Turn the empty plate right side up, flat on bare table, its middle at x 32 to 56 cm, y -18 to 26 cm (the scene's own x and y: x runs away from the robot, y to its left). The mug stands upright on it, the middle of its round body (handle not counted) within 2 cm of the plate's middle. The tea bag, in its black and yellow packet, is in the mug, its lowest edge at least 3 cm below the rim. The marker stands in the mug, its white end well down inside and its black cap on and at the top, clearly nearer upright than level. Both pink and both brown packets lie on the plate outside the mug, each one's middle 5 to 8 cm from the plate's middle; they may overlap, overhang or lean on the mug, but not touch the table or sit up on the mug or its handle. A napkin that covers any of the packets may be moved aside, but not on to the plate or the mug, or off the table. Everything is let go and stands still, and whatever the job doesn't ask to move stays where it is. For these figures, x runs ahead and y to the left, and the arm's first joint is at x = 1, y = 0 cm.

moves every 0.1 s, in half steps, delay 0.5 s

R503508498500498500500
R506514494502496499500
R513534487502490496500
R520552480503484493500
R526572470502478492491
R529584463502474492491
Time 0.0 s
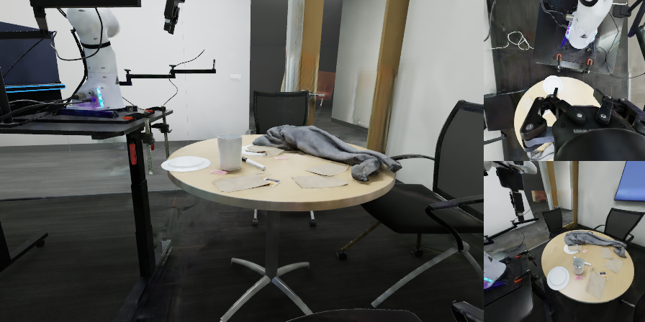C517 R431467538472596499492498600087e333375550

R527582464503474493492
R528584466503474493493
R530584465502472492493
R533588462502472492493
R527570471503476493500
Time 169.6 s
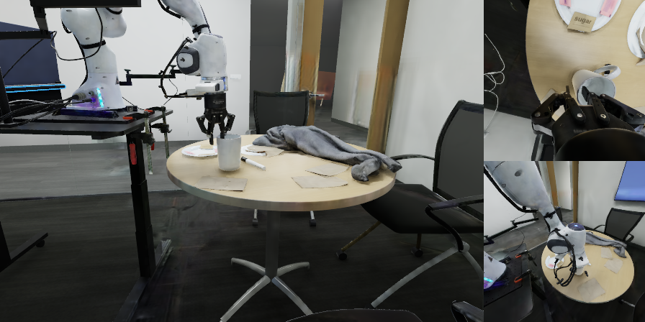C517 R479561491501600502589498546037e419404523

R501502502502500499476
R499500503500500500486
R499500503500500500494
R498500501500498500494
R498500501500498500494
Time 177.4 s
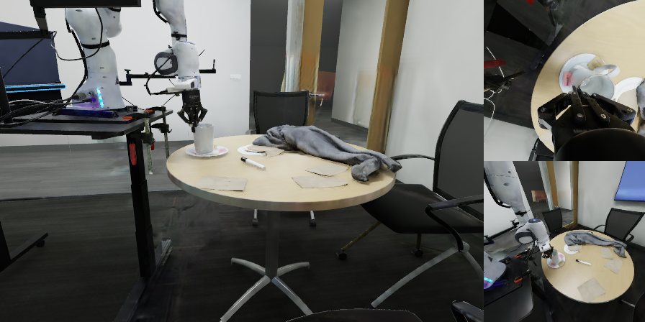C517 R451561544503600502584496554006e417394545

R504492495
R502492496
R500492496
R500492496
R500492496
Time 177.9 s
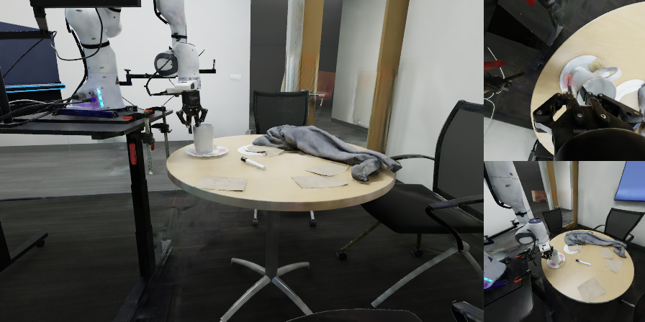C517 R450562545502600503584497555027e417395545

R500492496
R498494497
R496488498
R493484497
R493468500
R493452500
R502436496
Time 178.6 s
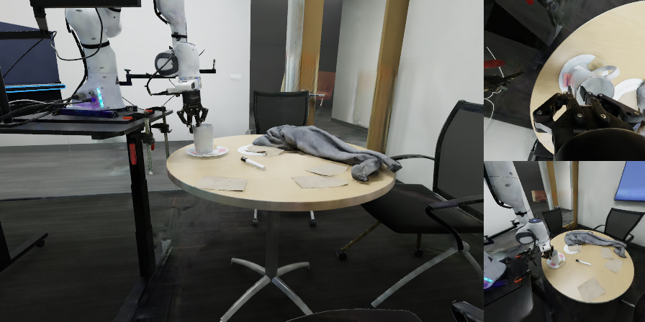C517 R451561544503600503584496555027e417395545

R511426491497500499500
R529424482493498497500
R543424475490498495500
R559442470489498493506
R573460466487498494506
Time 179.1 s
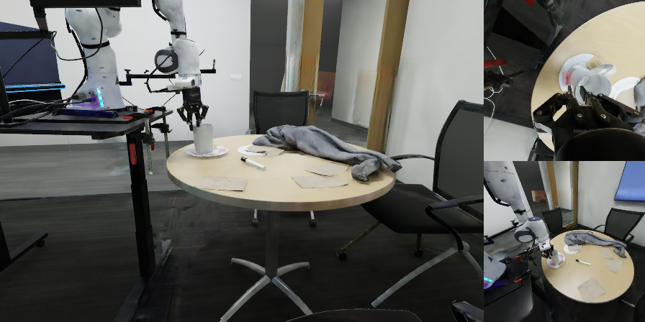C517 R452557544503600503584496554027e413391546

R573480466490498495506
R579500460488498496505
R583516455485498495500
R588530449483498496500
R570534461486498497500
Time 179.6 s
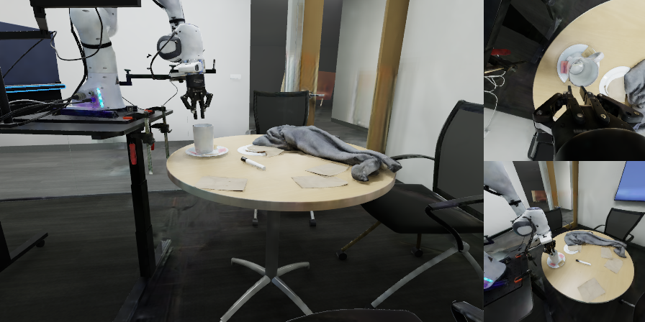C517 R459545538506600498584496555030e404384550

R572546461485498498500
R578552458485498498500
R589556453482498495500
R574550463485498495500
R574560460485496495500
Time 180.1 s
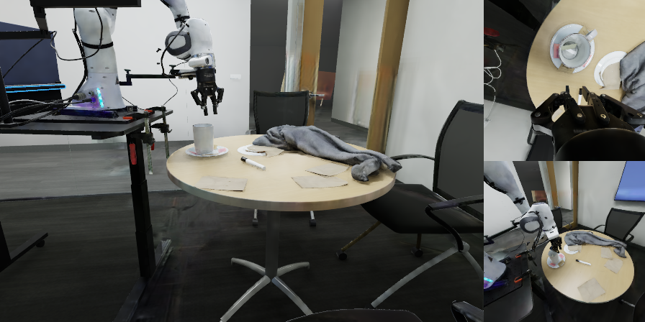C517 R473542530511599491584496555037e406386554

R577566461484496494500
R584574456484496494500
R571566462487496494500
R571574462487496494500
R571580462486496492500
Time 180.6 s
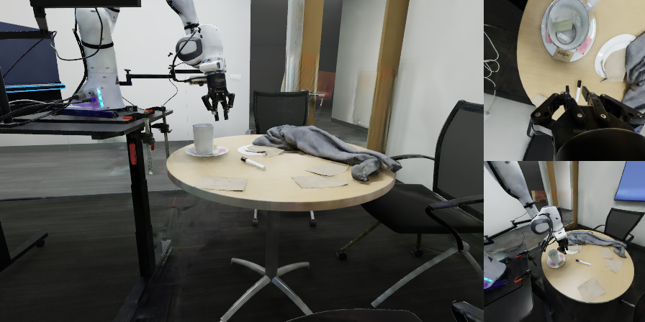C517 R482546524512598485584498554037e415392556

R575588457486496492500
R561576466487496494500
R558578468489496493500
R553574471490498495500
R550570475491498494500
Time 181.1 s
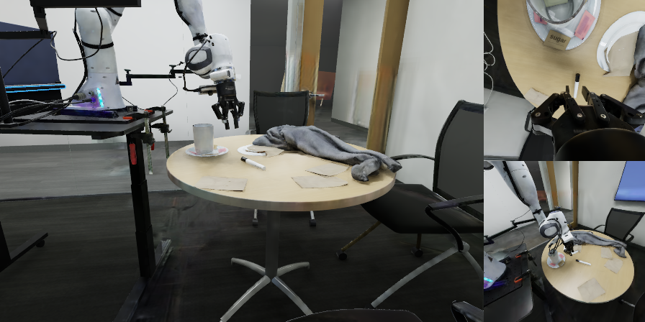C517 R493554519515597479584499555037e424402558

R546564476492498495500
R539560480492496495500
R534554483492496495500
R527550487494498494500
R524546489495498496500
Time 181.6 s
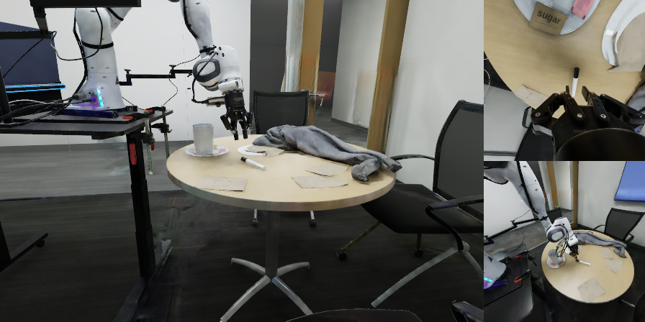C517 R502564513517595473583500555037e431415560

R522544491495498496500
R519538493
R516540495
R514542496
R510538496
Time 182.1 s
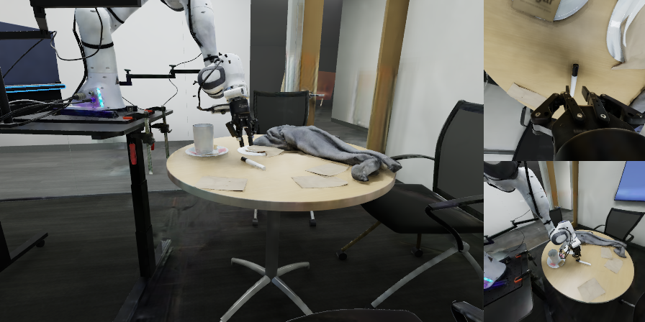C517 R506569510518594471583501555037e435421560

R508534497
R508530497
R508528497
R506526498
R504524500
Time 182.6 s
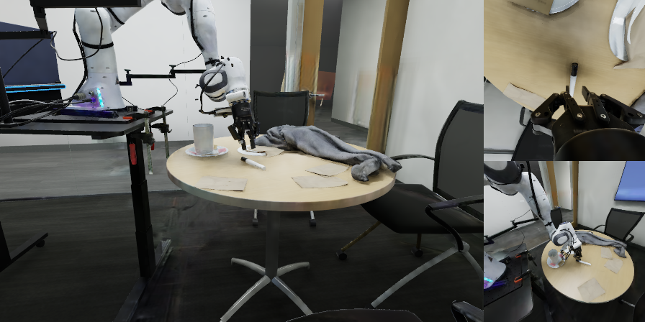C517 R508571510519593470583501555037e436425560

R503520501
R502512503
R503502505
R502496503
R499492503
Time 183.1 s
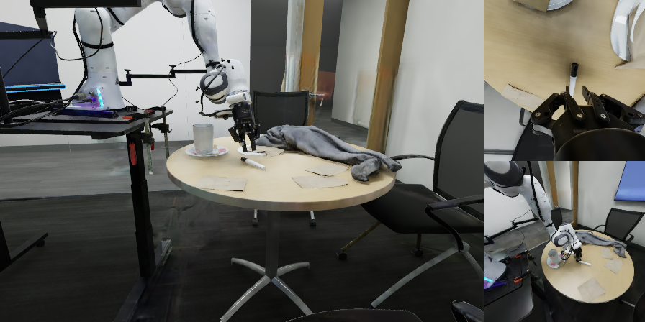C517 R509573509519593469583501555037e437427561

R498494501
R496494500
R497494502
R497494502
R497494502
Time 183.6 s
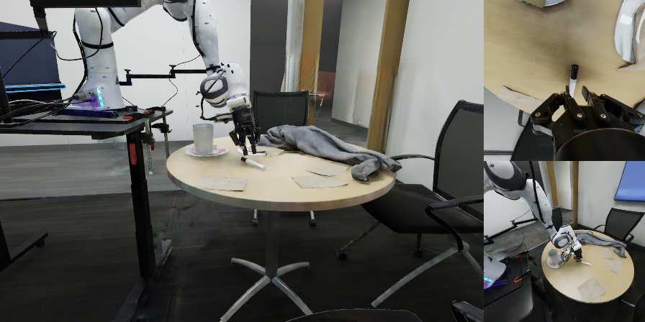C517 R510576509521593469583500556037e438430561

R496496500
R494496502
R494498502
R491498501
R494500502
R494500502
hold
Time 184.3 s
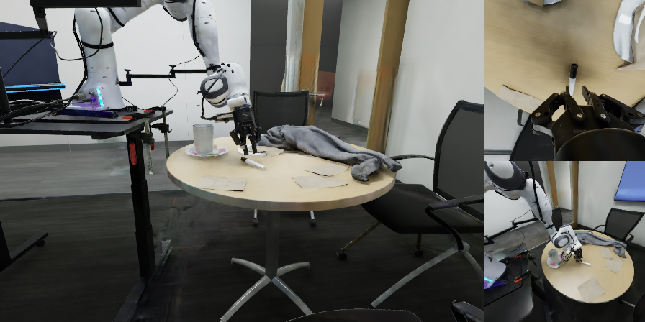C517 R510576509521593469583500556037e437430561

hold
hold
hold
hold
R500506500
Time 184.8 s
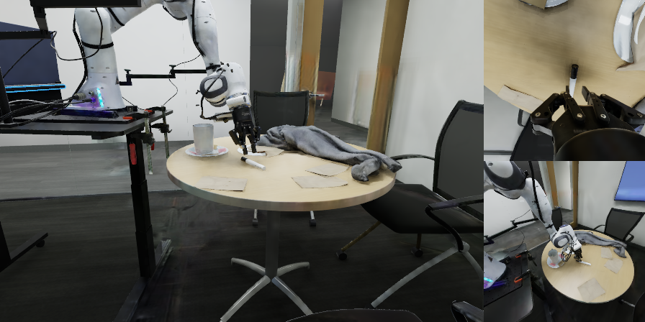C517 R509575509520593469583500556037e437429561

R498512501
R497522502
R496532500
R497534499
R501536497
R504536495
R508536495
R513536494
R516536492497502495500
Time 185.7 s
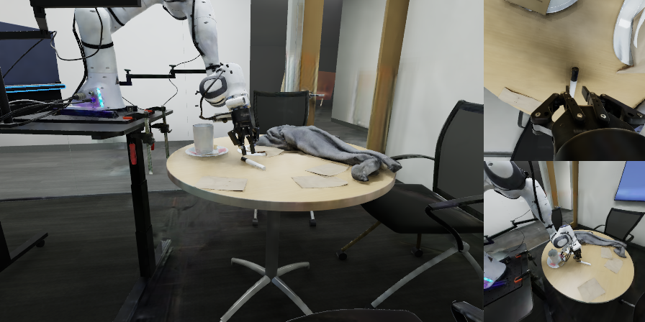C517 R508577510519594470583501556037e437430560

R519534493498502494500
R519528493497500492500
R519524493497500492500
R519520493496500493500
R519518493497500495500
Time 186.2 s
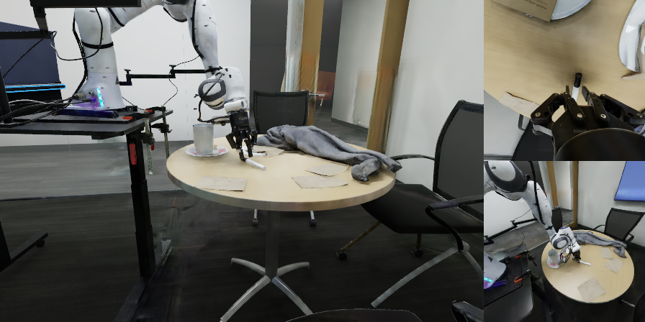C517 R506581511517594470583502556037e438432560

R517516494497500495500
R517516494497500495500
R515516493497500495462
R510512494497502495462
R506506494498502497465
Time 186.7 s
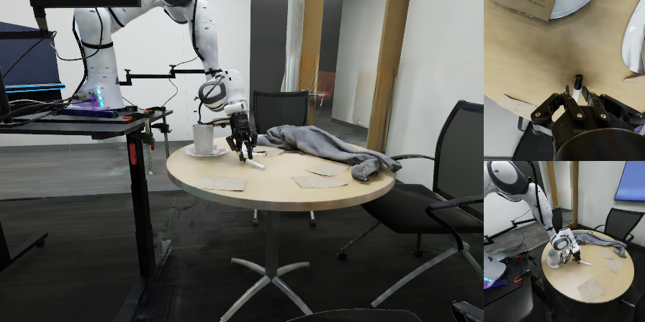C517 R506582511518594470583502556037e439433560

R504500495499502498475
R501498497500502500481
R497498499500500500481
R497498502500500500481
R497498502
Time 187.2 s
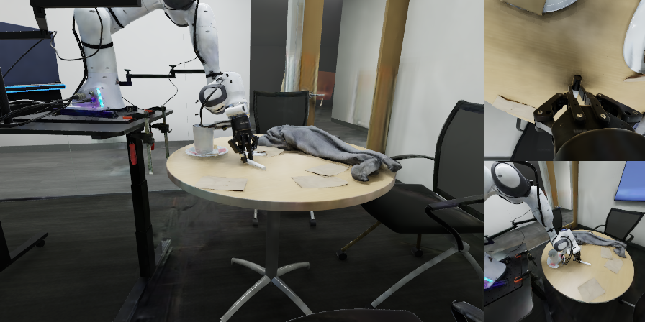C517 R508584510520593470583501556021e439436560

R497498502
R497498502
R497498502
R497498502
R497498502
R497498502
R496498500
R496498500
R496498500
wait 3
R498494501
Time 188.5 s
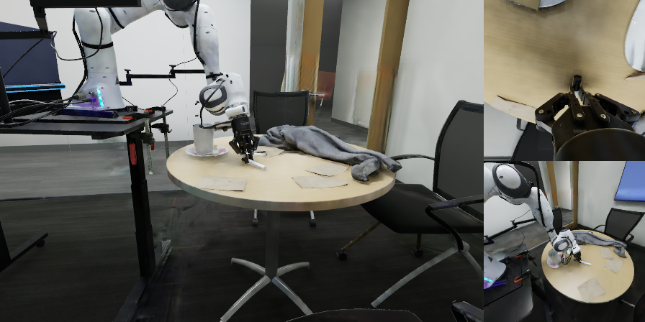C517 R508584510521593469583500556018e439437560

R498490501
R498478501502500503490
R500468500
R499448503505500504490
R498434504507498507490
R488418510512498511490
R481406515519496514490
R470396524526494519490
R462392534534494524490
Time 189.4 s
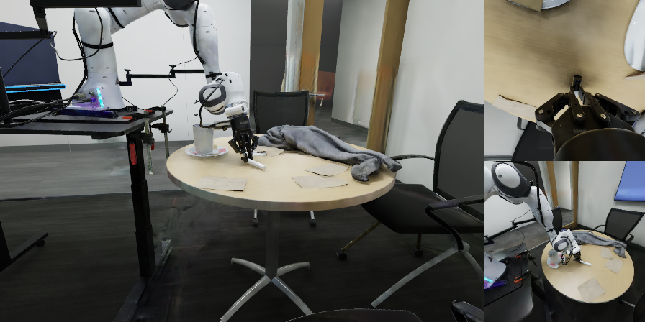C517 R508583510521593469583500555018e439435560

R451386543539492528490
R444380550544490529490
R435378558548488531490
R429378564548488531490
R422378568550490530490
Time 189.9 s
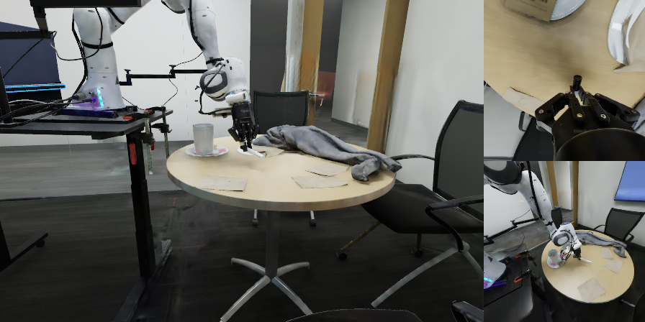C517 R506570512514596477584501555018e434420554

R420380575549490528490
R415382582549492528490
R413384586548492527490
R418398583544492524490
R425414576540494522490
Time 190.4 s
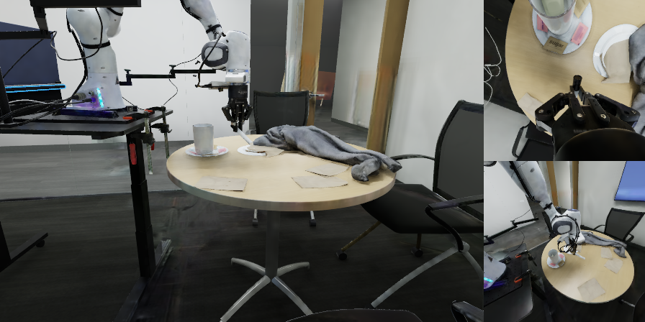C517 R496553519496600501582503558018e424403542

R435430565535494518490
R436444564535496518490
R436454567538496519490
R448460559533496515490
R451480557533496515490
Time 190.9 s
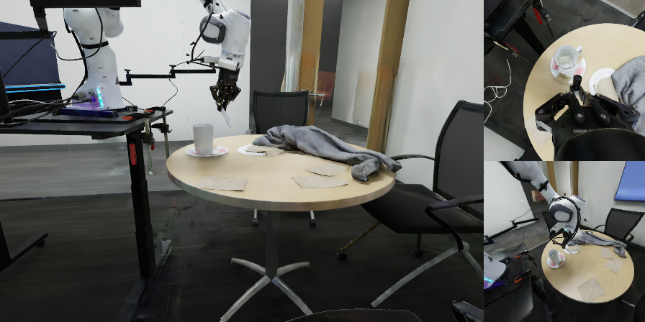C517 R479535533475593526579504561018e412391538

R453496556533496515490
R458524553531498516490
R468550546529498512490
R485574533524500508490
R499588524519500504490
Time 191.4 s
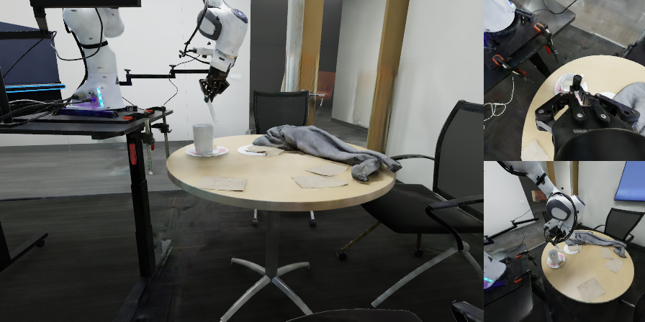C517 R465528544461582541577505564018e409389537

R514576515514502500490
R529570508511502495490
R537560505510502494490
R538552504507502493490
R538542504507504493490
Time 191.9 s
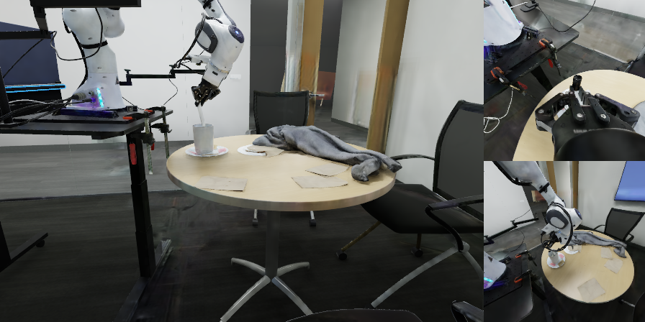C517 R454535552451571550575505566018e413393536

R537536505507504493490
R537530505507504493490
R535528504507502493490
R535526504507502493490
R534524505507502493490
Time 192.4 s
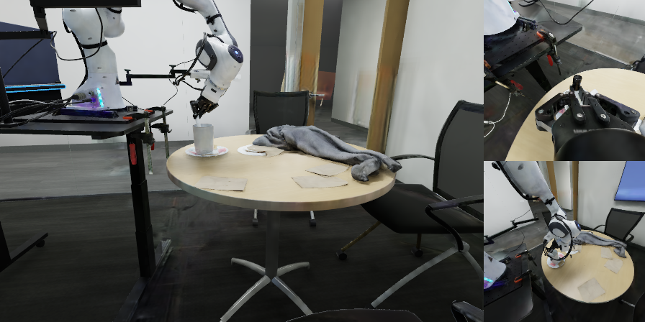C517 R452547553449569552574505567018e420401533

R534524505507504493490
R534524505507504493490
R534518505507504493490
R534512505507504493490
R534506505507502493490
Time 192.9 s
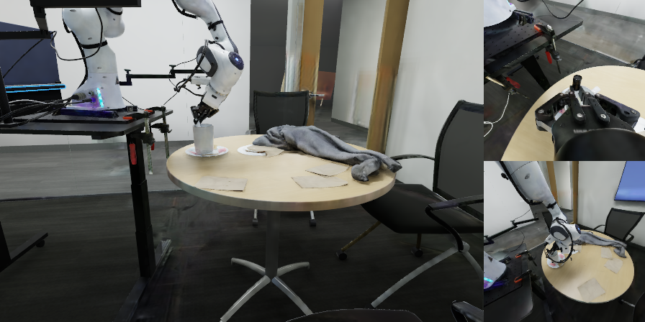C517 R453552553449569552574505567018e423404532

R534504505506502491490
R528502503506502494514
R517502501504502495509
R507502500502502499508
hold
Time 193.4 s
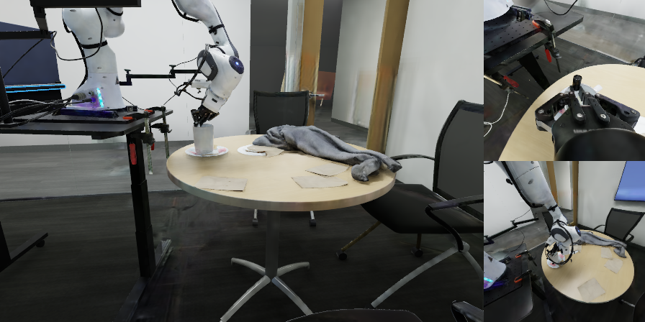C517 R453555553449569552575504566018e425407532

hold
R497498502
hold
hold
hold
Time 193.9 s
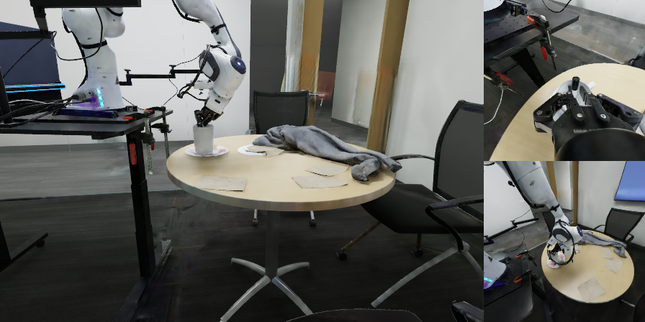C517 R457555553453569555576500565026e425408531

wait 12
R501492497
R503484493
R511464484
R518444477
R529418463500498500512
R540398451500498500512
R546390442500498500525
R547388437498498501516
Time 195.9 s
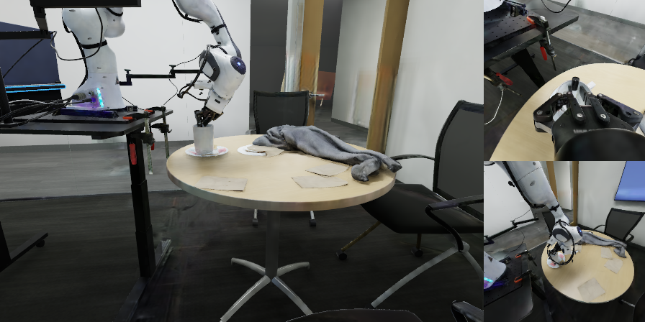C517 R457554553453569555576500565026e424407531

R538414445498498501520
R528438454498498501510
R516470469498498501505
R506492480
R500504486
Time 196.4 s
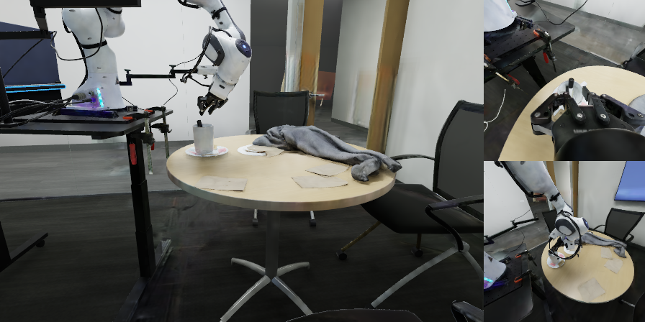C517 R464537547453569556576500565049e420401531

R499506487
R500506486
R500506486
R502504489
R505504492
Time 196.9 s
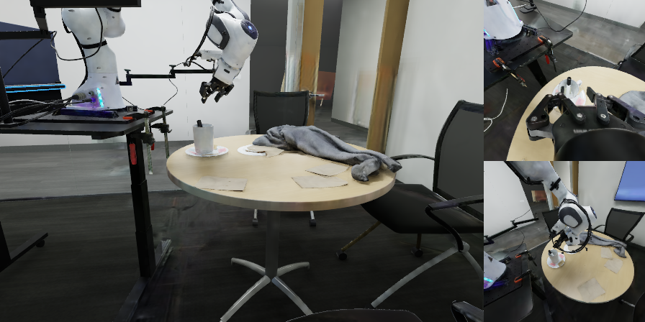C517 R467529543454569556577499564060e416397531

R505506497
R506506501
R504504502
R502502503
hold
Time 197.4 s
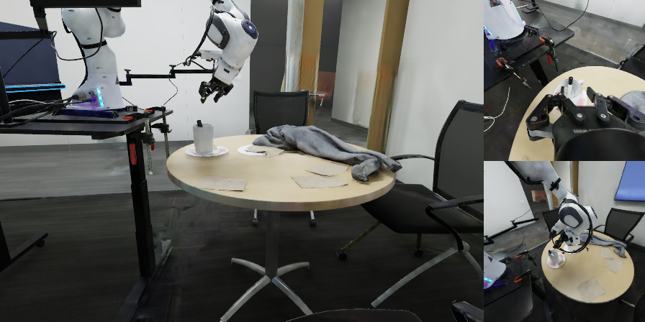C517 R467529541453569554576500565060e417397531

hold
hold
hold
hold
hold
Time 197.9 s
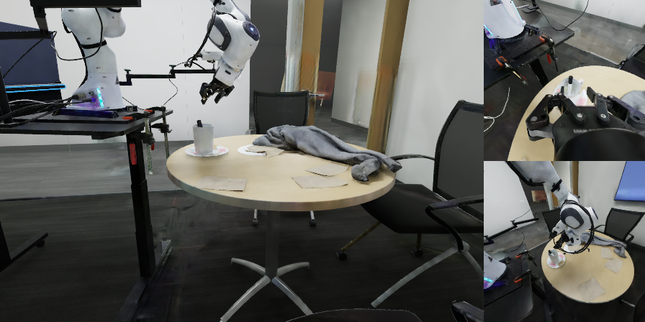C517 R467530541452569555576500565060e417399530

hold
hold
hold
hold
hold
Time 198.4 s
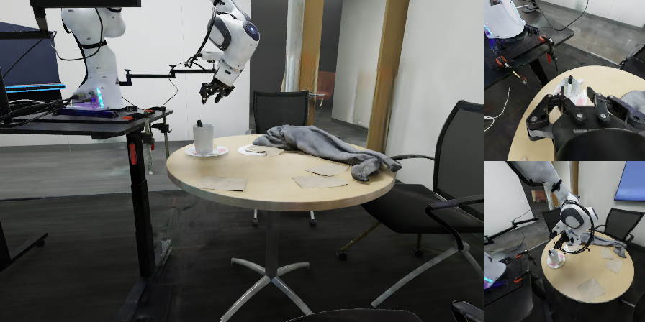C517 R468530541453569555576500565060e417399530

hold
hold
hold
hold
hold
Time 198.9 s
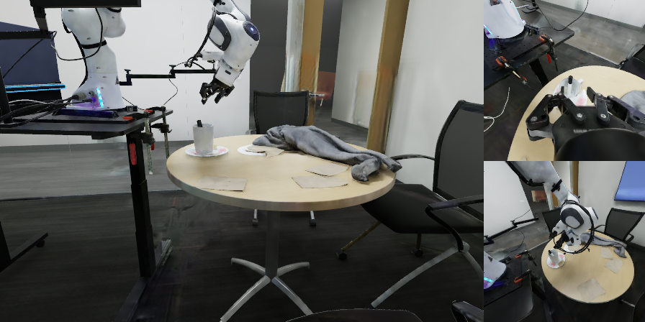C517 R468530541453569555576500565060e417399530

done
